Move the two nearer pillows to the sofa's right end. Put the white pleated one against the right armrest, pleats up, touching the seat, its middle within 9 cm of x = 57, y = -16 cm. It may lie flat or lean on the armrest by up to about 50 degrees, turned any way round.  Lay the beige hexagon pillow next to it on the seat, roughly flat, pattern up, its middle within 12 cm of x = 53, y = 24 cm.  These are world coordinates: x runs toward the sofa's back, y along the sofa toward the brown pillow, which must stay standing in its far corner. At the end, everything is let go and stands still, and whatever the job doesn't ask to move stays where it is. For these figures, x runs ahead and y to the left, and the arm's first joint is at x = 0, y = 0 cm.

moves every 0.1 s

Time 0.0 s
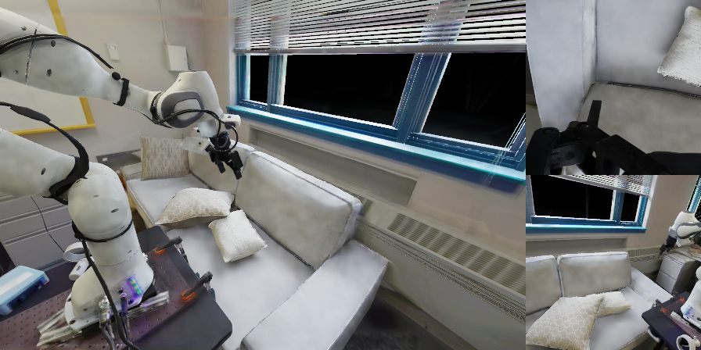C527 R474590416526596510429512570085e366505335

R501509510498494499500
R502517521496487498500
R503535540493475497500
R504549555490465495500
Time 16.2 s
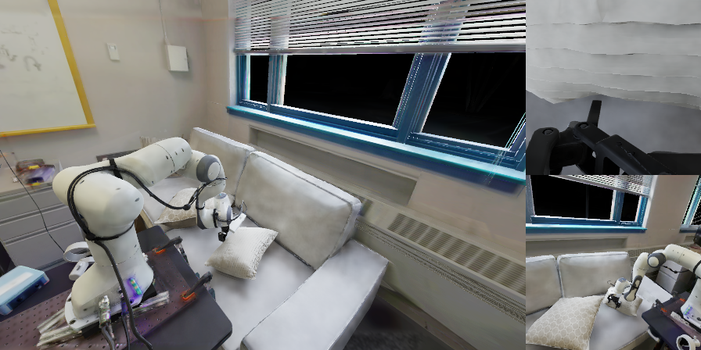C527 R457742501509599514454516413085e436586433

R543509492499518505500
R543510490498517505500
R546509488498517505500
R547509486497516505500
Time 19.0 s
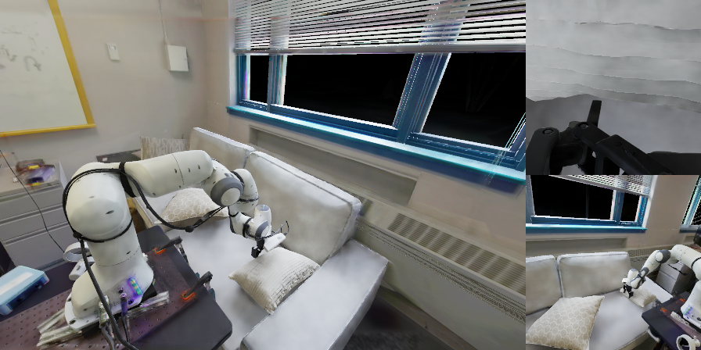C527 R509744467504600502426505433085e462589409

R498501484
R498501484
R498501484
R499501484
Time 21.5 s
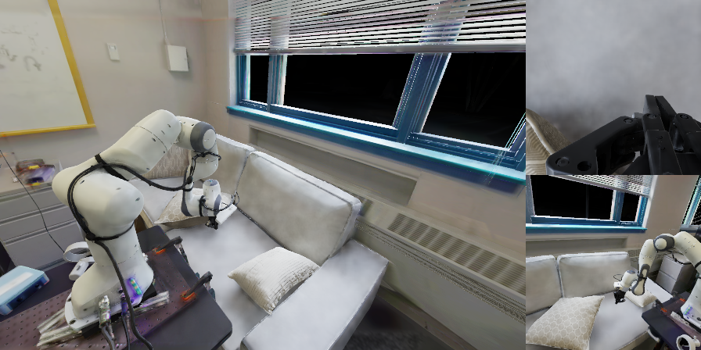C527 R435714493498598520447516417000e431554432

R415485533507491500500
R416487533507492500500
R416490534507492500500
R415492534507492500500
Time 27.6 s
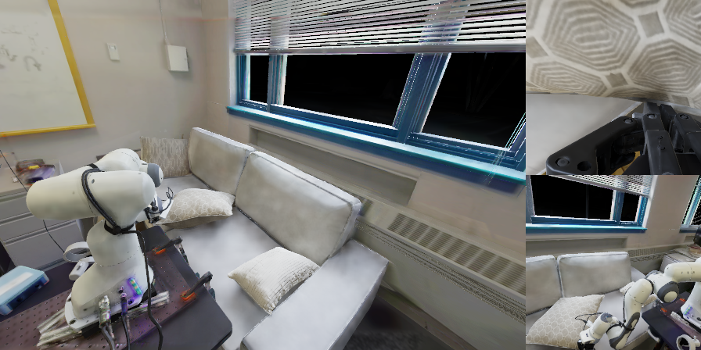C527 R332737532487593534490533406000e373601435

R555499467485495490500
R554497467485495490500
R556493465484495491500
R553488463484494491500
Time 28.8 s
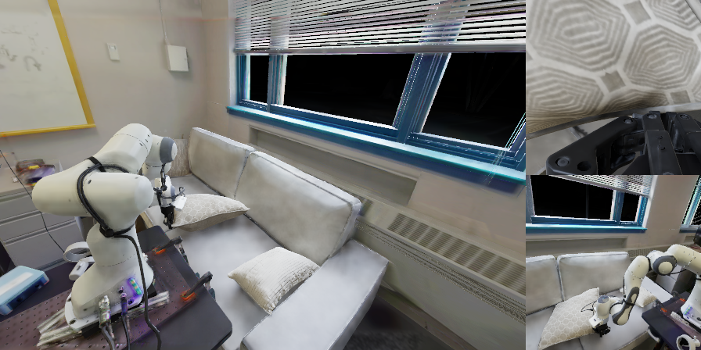C527 R365729506502600493509493401000e389573443

R536494476488494500500
R533497479490495500500
R536498481492495501500
R538498481494494502500
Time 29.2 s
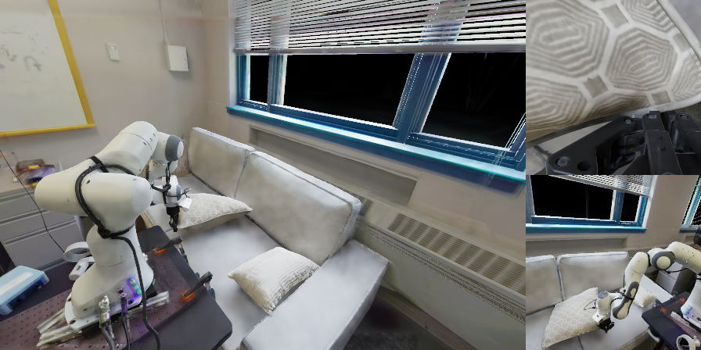C527 R376728499503598482514482403000e396570443

R534498484496494502500
R536498484498494503500
R538498485499494503500
R535498488501495503500
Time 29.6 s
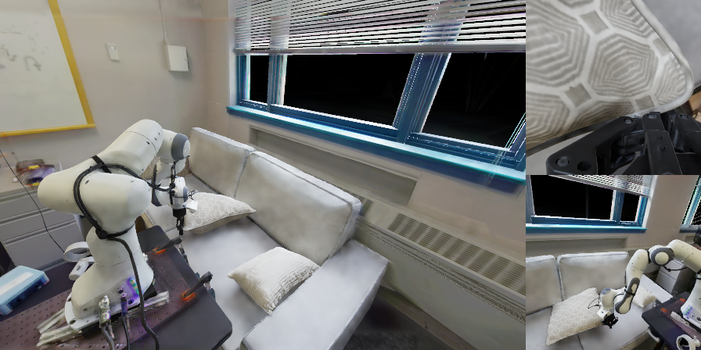C527 R387728492502597478521478405000e404568442

R537499489502495504500
R539499490502495504500
R535499492503495504500
R537499493503495504500
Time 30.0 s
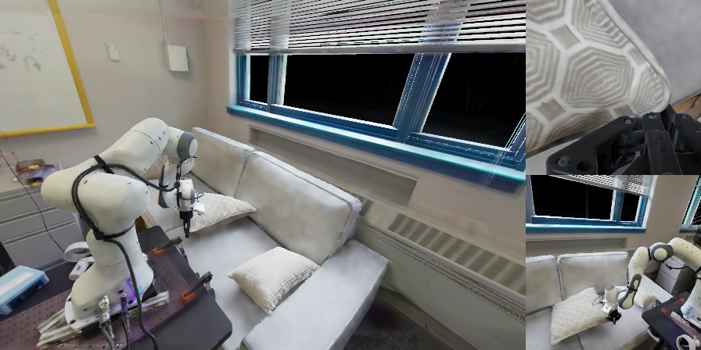C527 R397728486500597477527478406000e412565441

R537500496503495504500
R536501497503495504500
R528501501503496503500
R525502504503495503500
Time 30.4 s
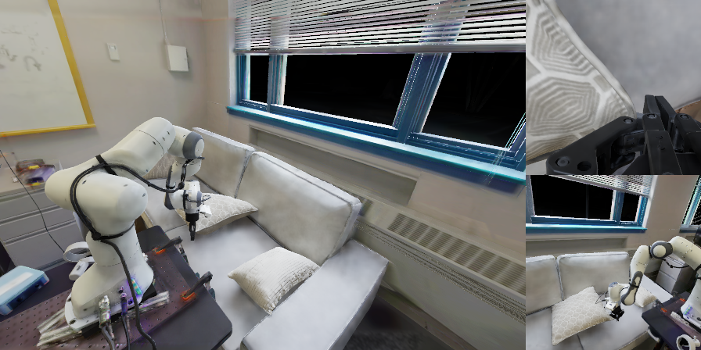C527 R406728482498597476533478408000e419564439

R521502505502494503500
R515503503502494503500
R510503502501494503500
R508503502501495503500
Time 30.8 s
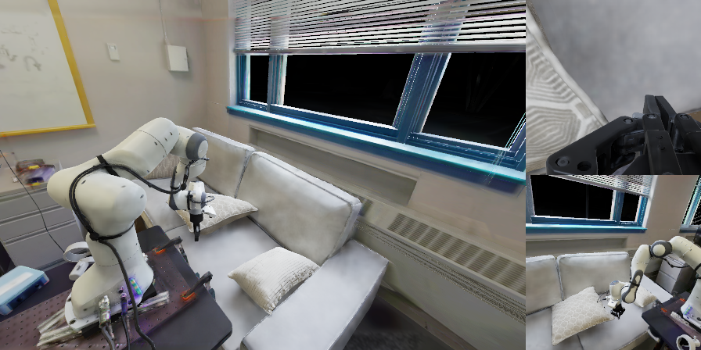C527 R411728480497597476539479410000e423564438

R507503502500495503500
R508504502500496503500
R508504502500496502500
R507504503500497502500
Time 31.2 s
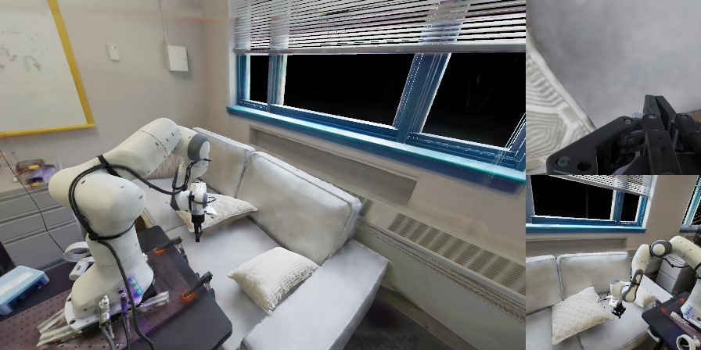C527 R413728479496597474543478413000e425564437

R504504505
R502504506
R501504507
R501504508
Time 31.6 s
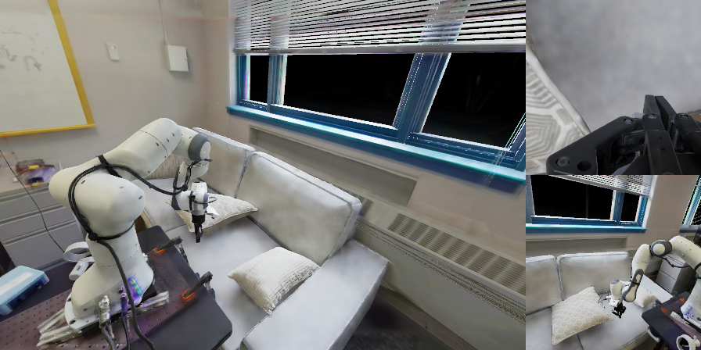C527 R414728478496596474545478413000e426564437

R501504508
R501505507
R502505507
R501505506
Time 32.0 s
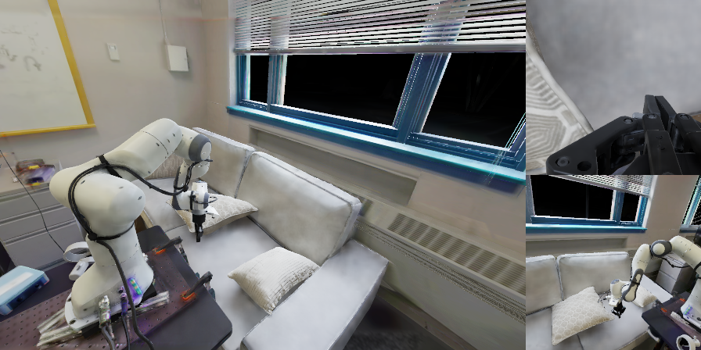C527 R414728479496597474545479413000e426565437

R500505504
R500504502
R500502501
hold
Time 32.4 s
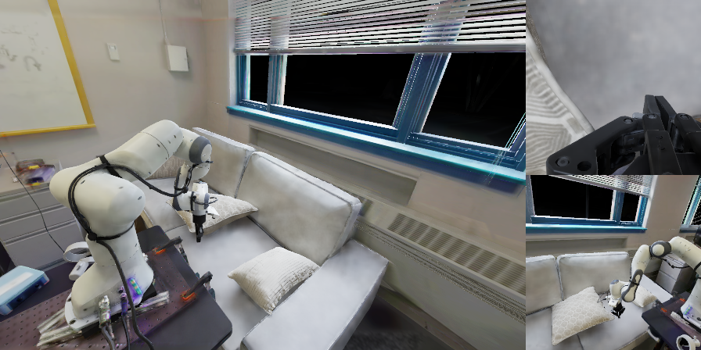C527 R414730480495597475544479413000e427566437

hold
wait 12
R499486498
R498473496
R494453499501505501500
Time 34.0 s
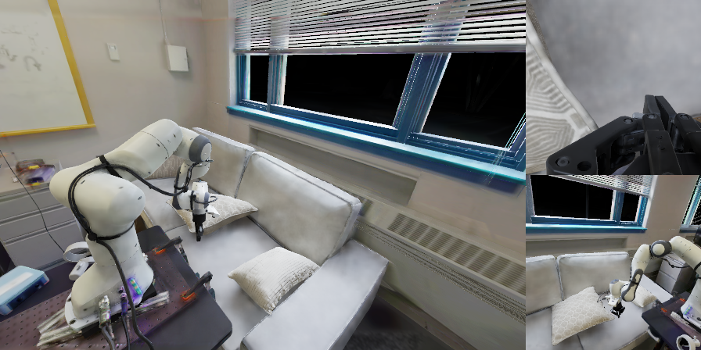C527 R414727481495597475545480413000e427563436

R490436502502511502500
R486431510504520503540
R482432515504526505540
R477442522505530505540
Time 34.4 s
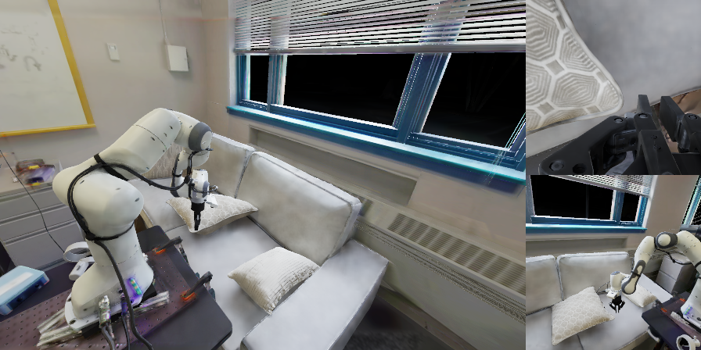C527 R410709487489597481530485406016e429551432

R473452529505532506540
R470464536506533506540
R468472543507533506540
R468481548507533506540
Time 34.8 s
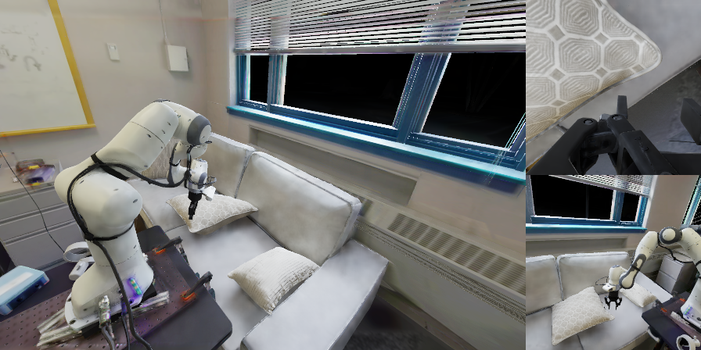C527 R402697498479597491502491400050e429544430

R469486553507533506539
R471492558507534506531
R471497563507534506522
R470505565507534506513
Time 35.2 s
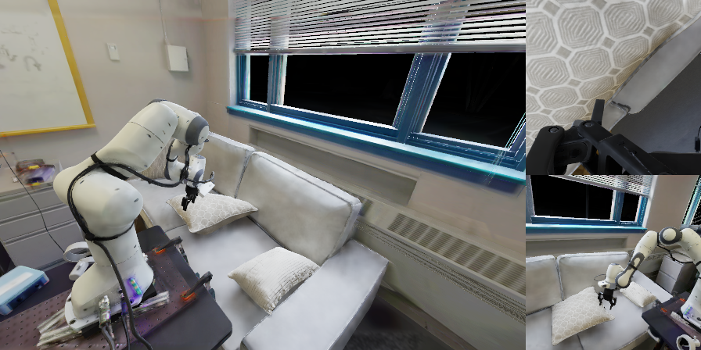C527 R393692513473596505472497404083e426546432

R470510567507534506505
R471515568508534506500
R473518568508534506500
R477522568507534505500
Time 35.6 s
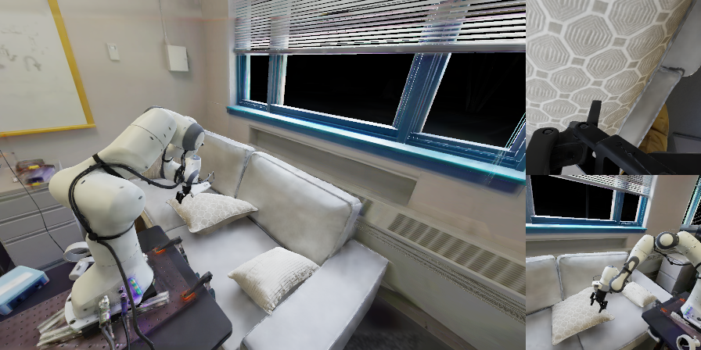C527 R384693530470593520444500417085e419553437

R479524568507534505500
R481527569508534504500
R482529570508534504500
R486530566508531504500
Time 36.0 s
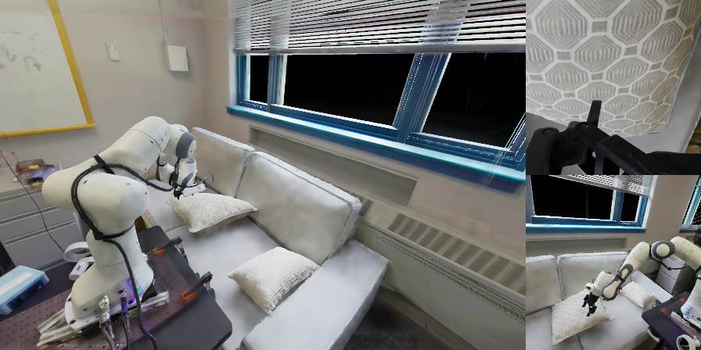C527 R377697547474591533421500439085e408565441

R488531562508529504500
R494528552507524503500
R498526544507520502500
R501519532506514501500
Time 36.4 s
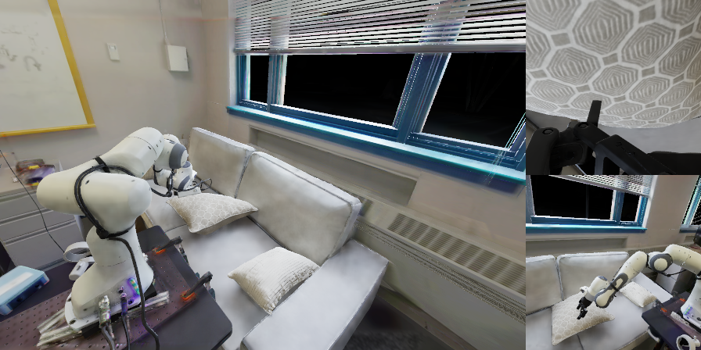C527 R374703559479588542410499456085e398578443

R502513522505510500500
R503509515504506500500
R503506510503505500500
R503505508503504500500
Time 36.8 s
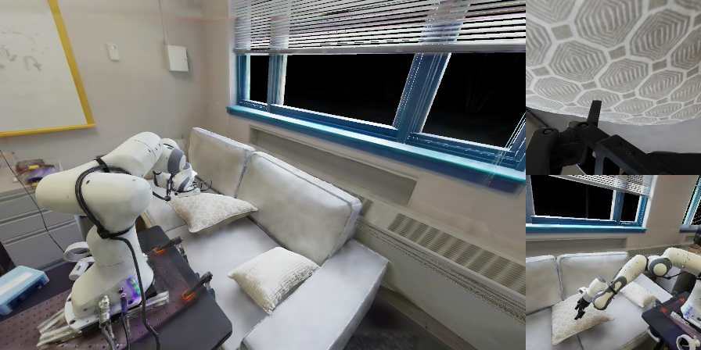C527 R375705563480587544408500460085e396583443

R502506506502504500500
R501506504502503499500
R500505502
R500503501
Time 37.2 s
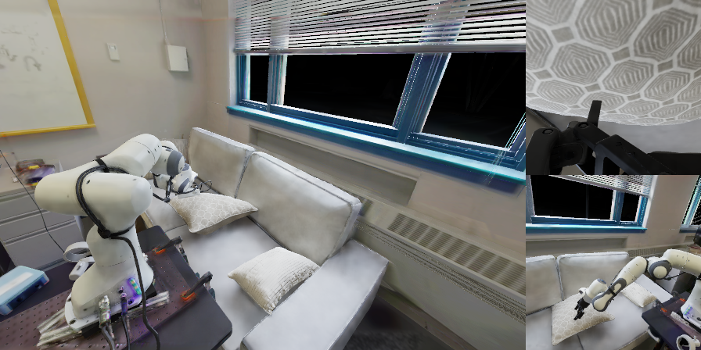C527 R375706564482587546407501462085e395585442

hold
R502499500
R502498500
R501499499
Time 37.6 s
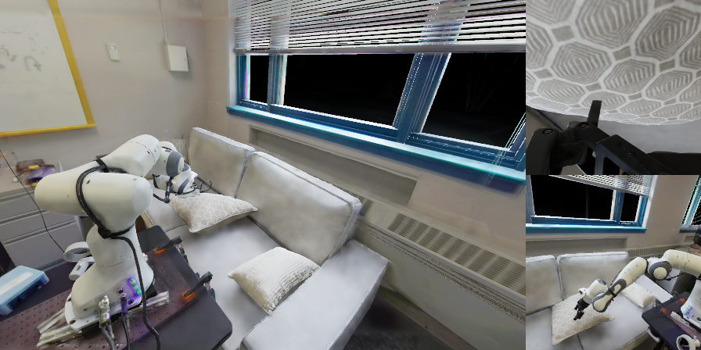C527 R375706564482587547407501463085e394586442

hold
R500499498
R500500498
R500500498
R500500498
R500500498
R500500498
R500500498
R500500498
R500500498
R500500498
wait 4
R500498499
R499509499
R499520499
R499528499
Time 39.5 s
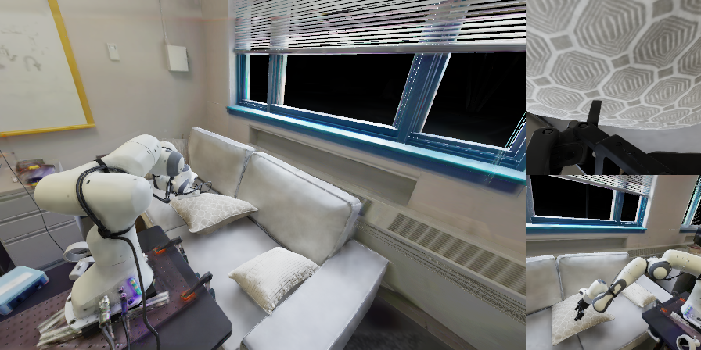C527 R375708563482587546407501463085e394587442

R499531500
R498530503
R498522506
R497518508
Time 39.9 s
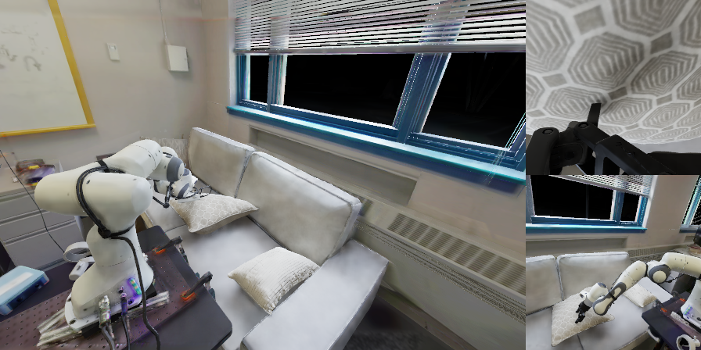C527 R375714561482587545407500463085e394592441

R499519505
R499520503
R500521501
R500522500
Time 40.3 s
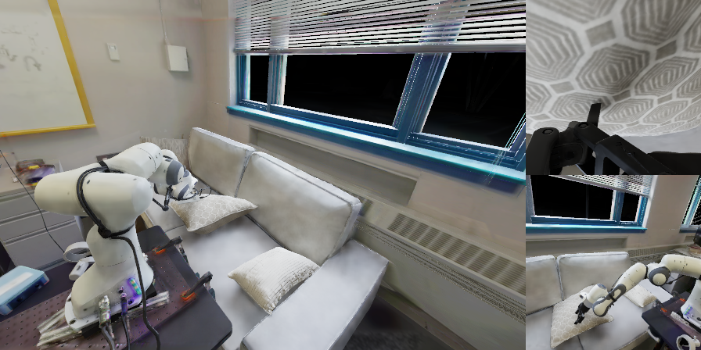C527 R374716562482587546407500464085e394596440

R501523499
R502522499
R502520499
R503518499
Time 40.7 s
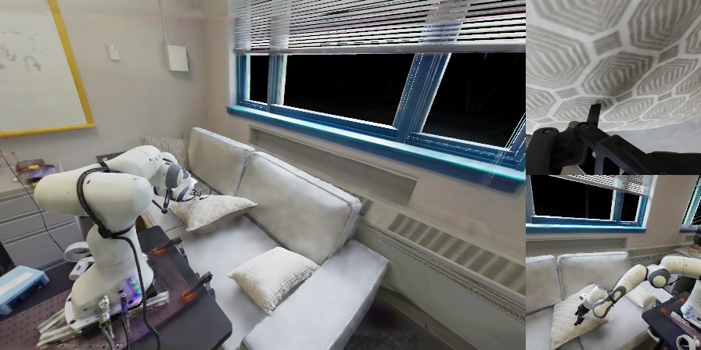C527 R373718562481587546407500463085e393599440

R504516499
R504515498
R505515498
R504514498
